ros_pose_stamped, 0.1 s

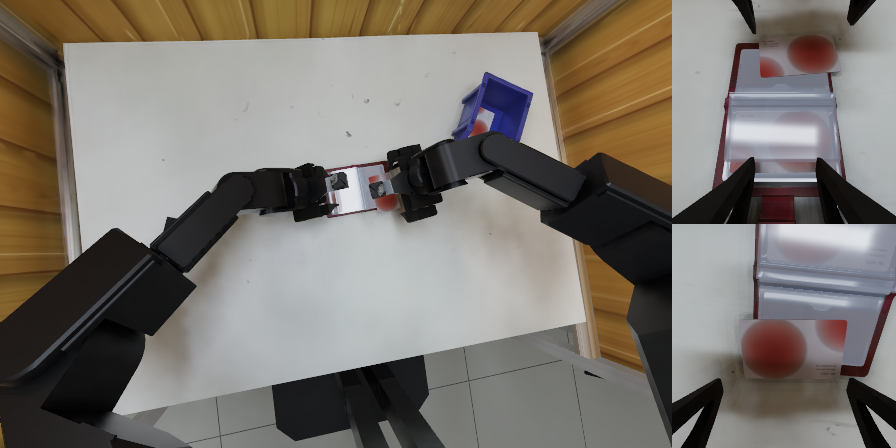R 402 -83 36, -4 11 -99, 99 15 -2, 97. L 412 62 20, 3 -72 -69, -100 -5 0, 48. Camera 320 148 612, 4 -15 -99, -12 -98 14
right_pose: {position: {x: 0.4024, y: -0.0827, z: 0.0361}, orientation: {x: -0.651, y: -0.757, z: -0.030, w: 0.050}}
right_gripper: {position: 0.0972}
left_pose: {position: {x: 0.4124, y: 0.0624, z: 0.0200}, orientation: {x: 0.667, y: -0.634, z: 0.283, w: 0.270}}
left_gripper: {position: 0.0476}

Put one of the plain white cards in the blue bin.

right_pose: {position: {x: 0.4052, y: -0.0813, z: 0.0283}, orientation: {x: -0.650, y: -0.759, z: -0.026, w: 0.042}}
right_gripper: {position: 0.0983}
left_pose: {position: {x: 0.4144, y: 0.0636, z: 0.0199}, orientation: {x: 0.669, y: -0.632, z: 0.284, w: 0.269}}
left_gripper: {position: 0.0474}
